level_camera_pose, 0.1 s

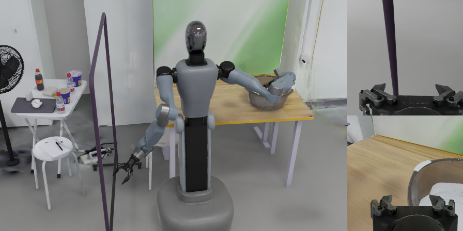R 648 1520 2880, -51 60 62, 77 0 64, 78. L -359 1783 2124, -62 58 -53, -65 0 76, 102. Camera 1732, 0 52 85, 100 0 0
R662880970449560562577500564078 L410946781438558447435500576102

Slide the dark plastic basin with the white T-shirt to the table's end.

R662880970449560562577500564077 L410945782438557447435500576103
